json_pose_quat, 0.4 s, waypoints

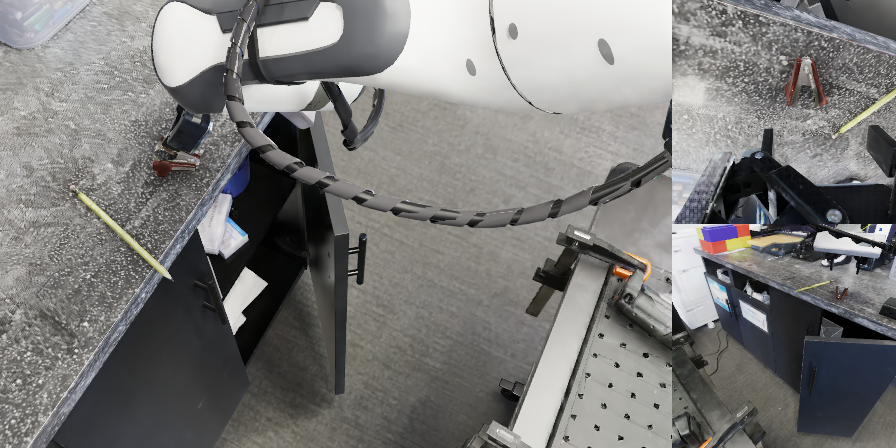R 817 12 104, 44 20 -88, -37 93 2, 71. Camera 405 378 798, 24 -42 -88, -87 -49 0
{"arm": {"position": [0.817, 0.012, 0.104], "rotation": [0.243, -0.180, 0.951, 0.057], "gripper": 0.071}}

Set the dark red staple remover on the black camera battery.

{"arm": {"position": [0.835, 0.016, 0.061], "rotation": [0.221, -0.183, 0.957, 0.044]}}
